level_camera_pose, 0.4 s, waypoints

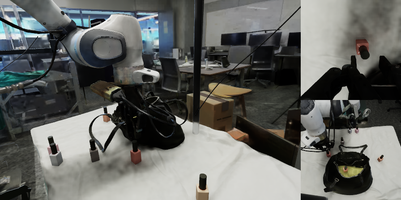R -69 281 509, -1 100 -1, -60 1 80, 42. Camera 395, -2 32 95, 100 5 0
R483570377499600499440501580042

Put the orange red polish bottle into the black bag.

R483571377500600500441500581042
